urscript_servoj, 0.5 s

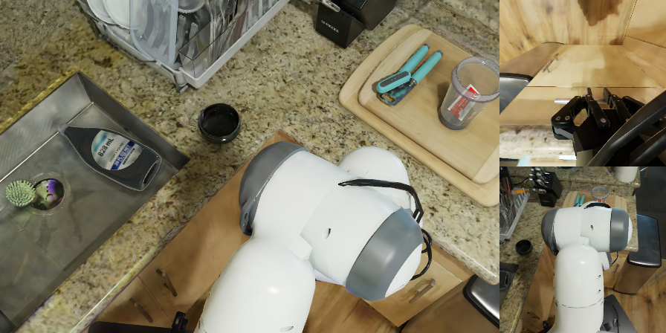R joints -26 37 -13 -137 -26 197 27, 455 -312 58, 30 -22 -93, 58 81 0, 34. Camera 1 -60 1199, 45 4 -89, 9 -100 0
servoj([-0.4452, 0.6536, -0.2321, -2.3916, -0.4613, 3.4450, 0.4662])
rq_move(156)

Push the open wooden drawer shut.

servoj([-0.4430, 0.6448, -0.2350, -2.3962, -0.4675, 3.4453, 0.4724])
